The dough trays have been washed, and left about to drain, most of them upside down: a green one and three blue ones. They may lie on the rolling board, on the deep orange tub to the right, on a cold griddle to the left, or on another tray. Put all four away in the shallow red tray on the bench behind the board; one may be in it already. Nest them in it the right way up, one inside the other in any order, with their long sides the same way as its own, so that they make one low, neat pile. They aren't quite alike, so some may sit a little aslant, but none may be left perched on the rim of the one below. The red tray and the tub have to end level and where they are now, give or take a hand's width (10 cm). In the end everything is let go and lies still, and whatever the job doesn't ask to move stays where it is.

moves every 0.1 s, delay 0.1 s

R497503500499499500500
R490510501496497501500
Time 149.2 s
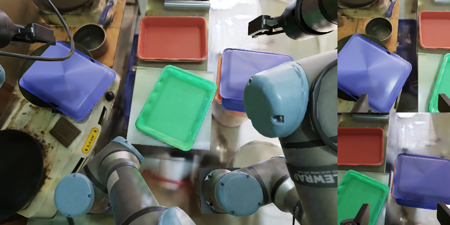C571 R561600335502589546600498498087 L414602333502590544600498500087

R479522502491493503500
R468533503486489504500
R458542501482485506500
R450548498479483508500
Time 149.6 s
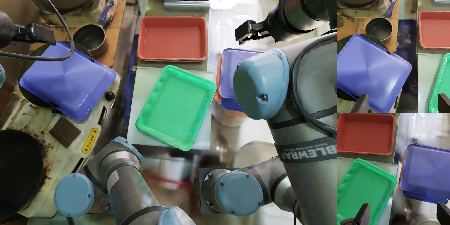C571 R552609335495594534600502508087 L414602333502590544600498500087

R444552494476482511500
R439554490474482513500
R436553485472482516500
R434550482471483519500
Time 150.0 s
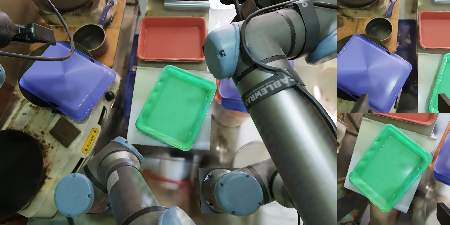C571 R534625334479598506595519525087 L414602333502590544600498500087

R434546480471485521500
R435540481471488523500
R436535483472492523500
R439531487472496524500
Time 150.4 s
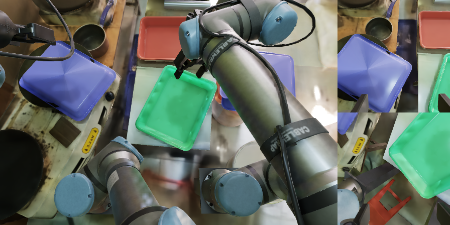C571 R507644326455580461577557528087 L414602333502590544600498500087

R442527493474500523500
R447526499476504522500
R451525505478507520500
R457525509481509518500
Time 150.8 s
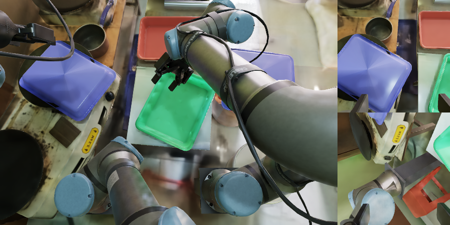C571 R486654324435547440556582504087 L414602333502590544600498500087

R462526512483510515500
R468525514486510512500
R474525513488510509500
R480521513491509507500
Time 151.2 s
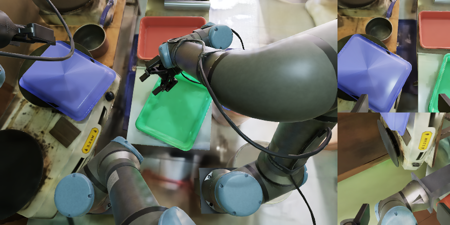C571 R473664328421521442539590479087 L414602333502590544600498500087

R486517510493507505500
R492511506496505503500
R496505503
hold
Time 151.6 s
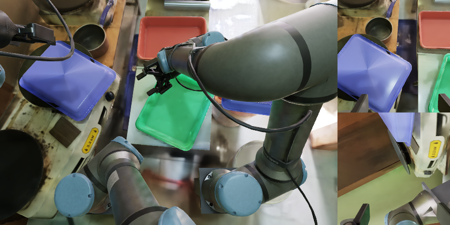C571 R468669331416512448531590469087 L414602333502590544600498500087

hold
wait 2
R497500500
R489499500500502504500
R477499500501504508500
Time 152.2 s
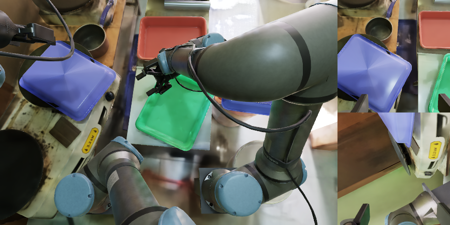C571 R467669331415511448531590469087 L414602333502590544600498500087

R466501500502508511500
R459504502504511512500
R455509503505514512500
R454514505506516510500
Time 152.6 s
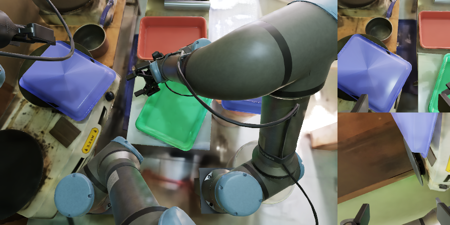C571 R455670332409501458515594470087 L414602333502590544600498500087

R455521506508518507500
R459527506509518504500
R464533506511518501500
R470536505511517498500
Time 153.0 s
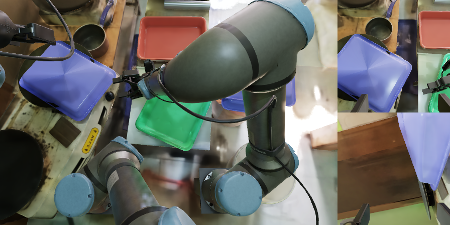C571 R438677334402496479500598479087 L414602333502590544600498500087

R477536505511516496500
R483533503510513495500
R489527502508509495500
R494518501505505496500
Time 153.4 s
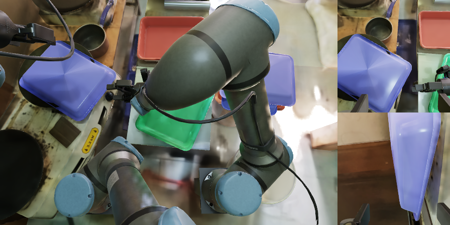C571 R430689336400502498502600492087 L414602333502590544600498500087

R498509500502502498500
R500503500
hold
hold
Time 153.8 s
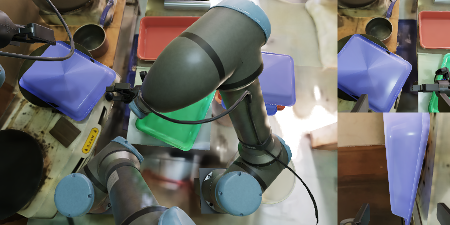C571 R429693336400504501504600495087 L414602333502590544600498500087

hold
R495501499500500500477
R489501499500500500477
R484501500500500500479
R483501500
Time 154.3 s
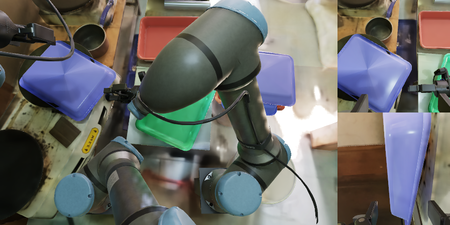C571 R426693336400504501504600495066 L414602333502590544600498500087

R483501500
R483501500
R489501500
R489501500
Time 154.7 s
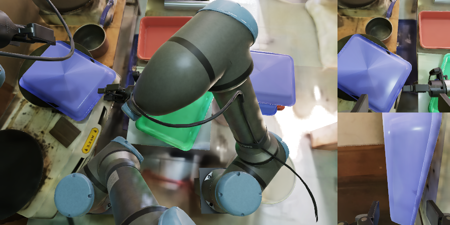C571 R420693336400504501504600495065 L414602333502590544600498500087

R488501500
R484501500
R484502499
R483502499
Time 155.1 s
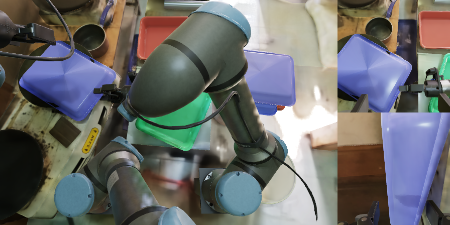C571 R416693336400504501504600495065 L414602333502590544600498500087

R483502500
R489501500
R496494500501500502500
R501488499503501504500
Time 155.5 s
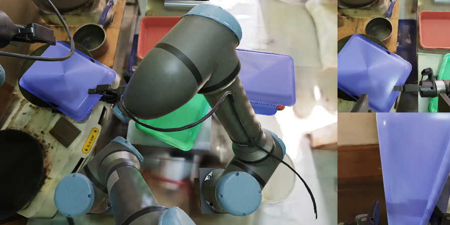C571 R411694336400504501504600495065 L414602333502590544600498500087

R501482499504501506500
R501481499504500506500
R501481500504500507500
R501482500504500507500
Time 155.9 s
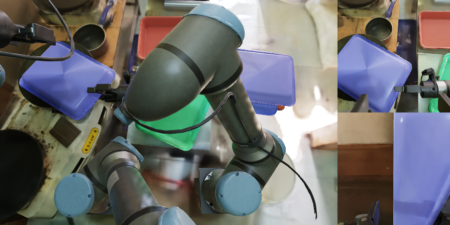C571 R411688336400497501497600500065 L414602333502590544600498500087

R501488500502500504500
R500487500503500505500
R501485499504500506500
R501484500505501507500
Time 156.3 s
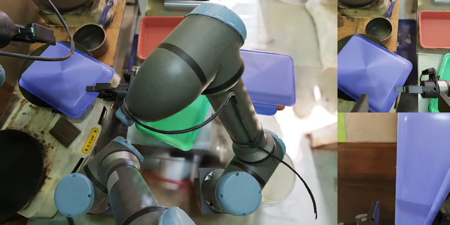C571 R411683336400490501490599504065 L414602333502590544600498500087

R501486499504500507500
R501484500504500508500
R501485500504500507500
R501486500504500507500
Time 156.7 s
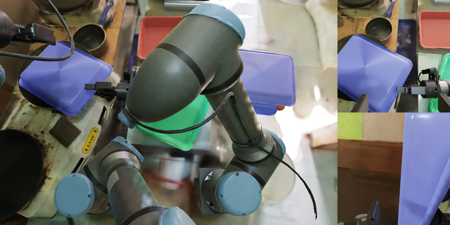C571 R412678336402481501481598510065 L414602333502590544600498500087

R500485500505501508500
R500486500504500507500
R500487500504500507500
R500486500504500507500
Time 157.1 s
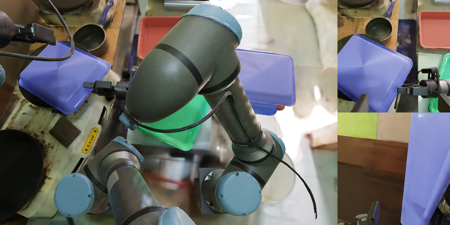C571 R412672336404472500472595515065 L414602333502590544600498500087

R500486500504501507500
R500492500502500504500
R500498500
hold
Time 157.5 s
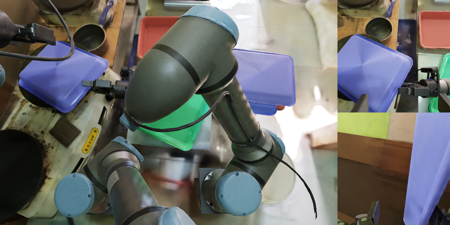C571 R412668336406465499465592519065 L414602333502590544600498500087

hold
hold
R497496503500501500460
R493492505500501500460
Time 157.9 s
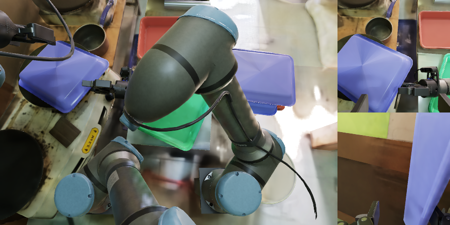C571 R412669336406465498465592519064 L414602333502590544600498500087

R490488507501500500460
R489486507501500500460
R491488506501500500470
R496492503500500500478
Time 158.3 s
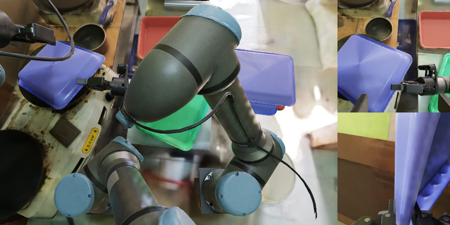C571 R408665338406465499466592519019 L414602333502590544600498500087

R498496501500500501484
R500498499500500501484
R500498500500500501484
hold
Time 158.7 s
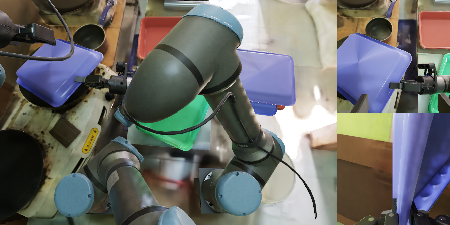C571 R408664339406465499465592520015 L414602333502590544600498500087

hold
R495493503
R485474510
R473448518
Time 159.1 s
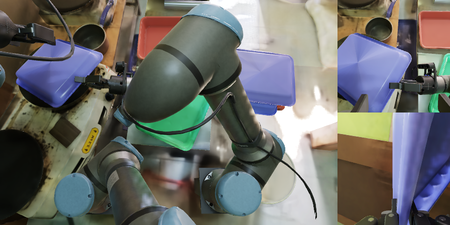C571 R407663339406465499465592519015 L414602333502590544600498500087

R467425521
R468416519
R475421513
R485443508
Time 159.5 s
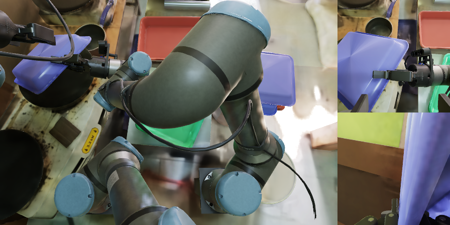C571 R395637346406465499465592519016 L414602333502590544600498500087

R494472503
R499491500
R500498499
R500498499
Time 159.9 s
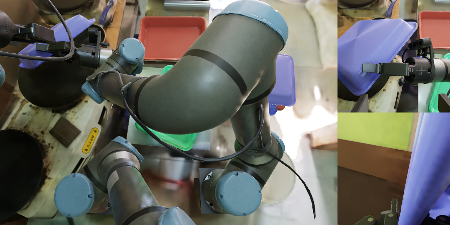C571 R393627348406465499465592519016 L414602333502590544600498500087

hold
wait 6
R503498504499502499490
R510492514497505498490
R521484528494510496490
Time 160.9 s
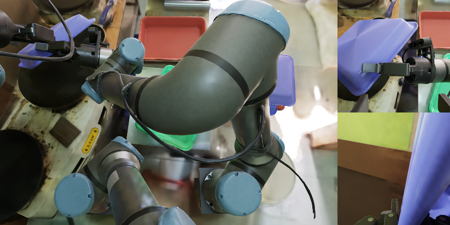C571 R393626348406465500466592519016 L414602333502590544600498500087

R534478541491514494490
R546475548489518493490
R557474549487520492490
R566476547487522491490
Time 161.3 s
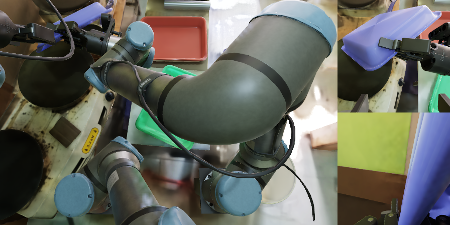C571 R406618363406474521476596513016 L414602333502590544600498500087

R571478541487522491490
R571483534489521492490
R565487525491518493490
R553492517493514494490
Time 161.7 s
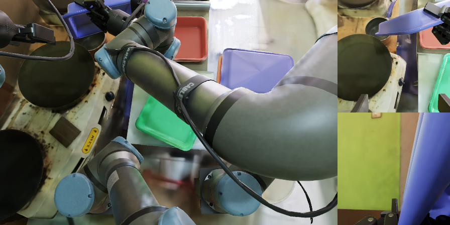C571 R428611376412487547488599504016 L414602333502590544600498500087

R534495509495508496490
R515498504497504498490
R504500501
hold
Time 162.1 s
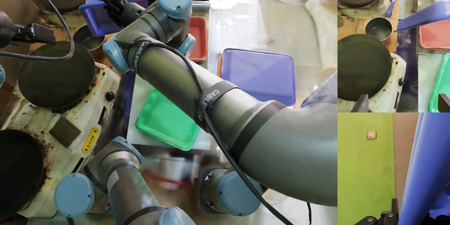C571 R443609381419496558494600498016 L414602333502590544600498500087

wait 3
R500501501499500500490
R502503504495500501490
R504505507488501502490
R507508511481502502490
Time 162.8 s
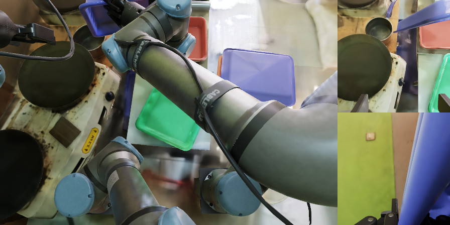C571 R443609381419498559493600494016 L414602333502590544600498500087

R509509513476503503490
R513511514471504504490
R516511513467506505490
R520511511464508505490
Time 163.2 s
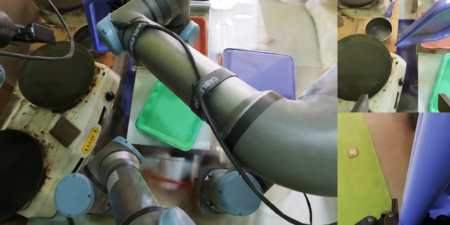C571 R447612385421514560488592463016 L414602333502590544600498500087

R523510509463511506490
R526508507463513506490
R528506504463515506490
R530504500464516506490
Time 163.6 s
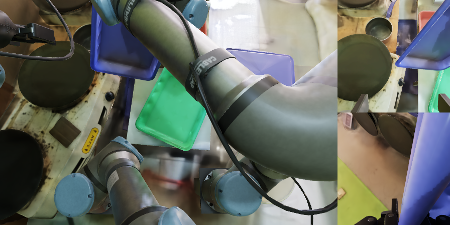C571 R456615388428537559474564428016 L414602333502590544600498500087

R531503497465517506490
R530500495468517506490
R528499493471516505490
R525498492475515504490
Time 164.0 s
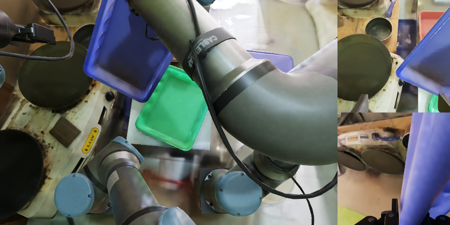C571 R467615387436556553453526416015 L414602333502590544600498500087

R521498492479513503490
R516498494485510502490
R510499497491506501490
R504500499496503500490
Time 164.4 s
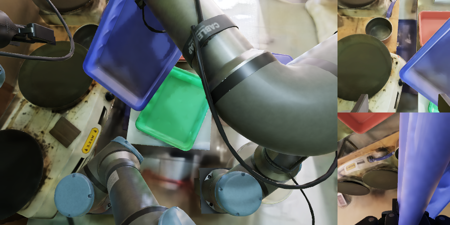C571 R473614384441566547441505420015 L414602333502590544600498500087

hold
hold
hold
hold
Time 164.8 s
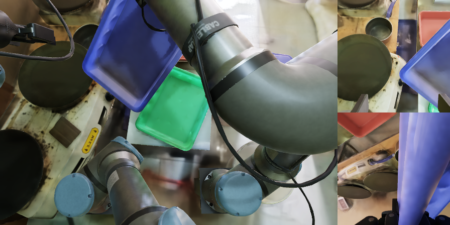C571 R474614384443567547439502421015 L414602333502590544600498500087

R502506507499502501490
R508520526496507504490
R520540552491514508490
R534562576487521511490
R551582589484527514490
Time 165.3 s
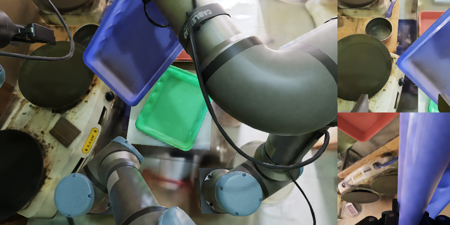C571 R479623396444567548430493429015 L414602333502590544600498500087

R567598594482530516490
R548567559488520511490
R556572554489520512490
R569585553488523514490
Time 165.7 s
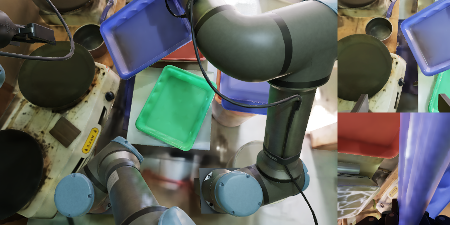C571 R498653425449568553415469457015 L414602333502590544600498500087

R562574546490520512490
R559570534491518511490
R561570528492518511490
R574582530490521513490
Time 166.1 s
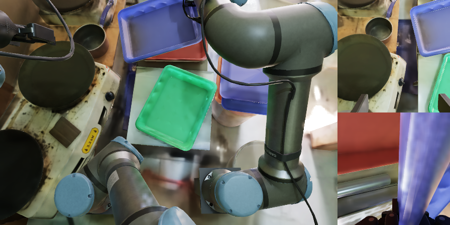C571 R521680440452567557414452485015 L414602333502590544600498500087

R547552515494513509490
R521523506497505504490
R505506501
hold
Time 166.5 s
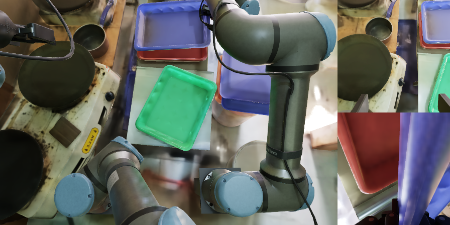C571 R537698446455566559418443502015 L414602333502590544600498500087

hold
hold
R500515501
R501541502500500498490
R502552502
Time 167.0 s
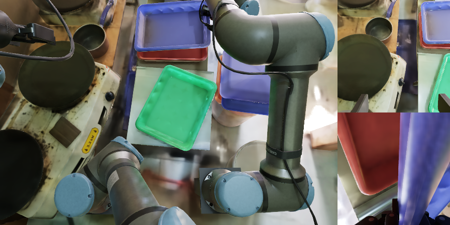C571 R537701447454567559418443501015 L414602333502590544600498500087

R501534501
R500511500
hold
hold
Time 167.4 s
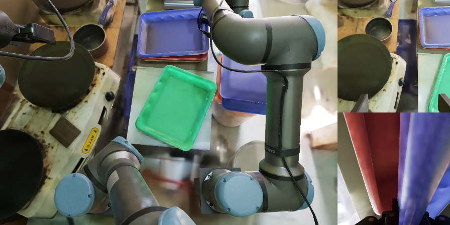C571 R537711447456567559417444501015 L414602333502590544600498500087

hold
R502495497500500499523
R505491494500500499523
R507486493500500500523
R509485493501500500513
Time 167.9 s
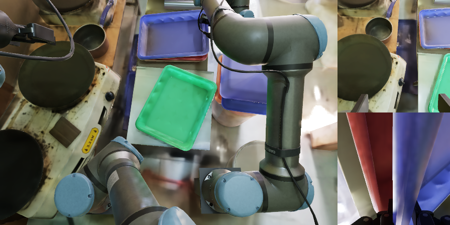C571 R538710446456568559417445501031 L414602333502590544600498500087

R507486494
R510490496
R513493500
R515495500
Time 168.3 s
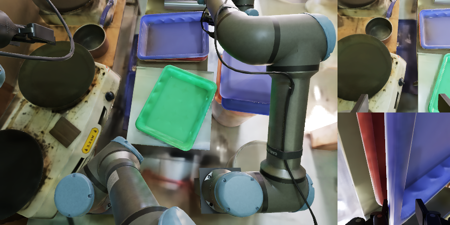C571 R541707444456568559417445501038 L414602333502590544600498500087

R513495501
R512498499
R511498500
R510498500
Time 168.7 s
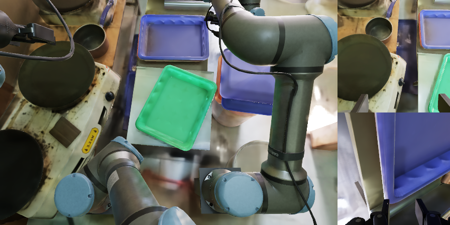C571 R546705444456567559417445501038 L414602333502590544600498500087

R508499500
R505500500
R504494500
R505488500
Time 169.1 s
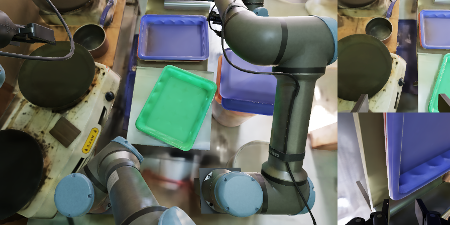C571 R549705444456567559417445501038 L414602333502590544600498500087

R506484500
R506481501
R504486501
R503491501
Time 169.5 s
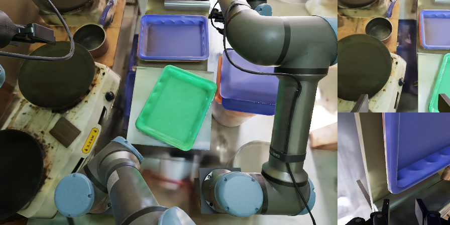C571 R550700443456568559417445501038 L414602333502590544600498500087

R501496501
R501496501
R500496501
R500496501
R500497500
hold
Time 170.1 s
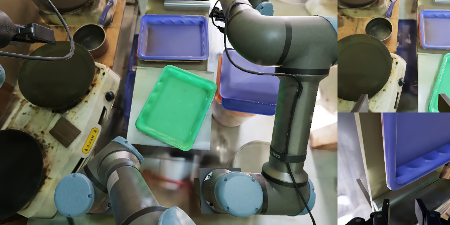C571 R551699443456567559417445501038 L414602333502590544600498500087

hold
hold
hold
R505501499500501501500
R518500497500502505500
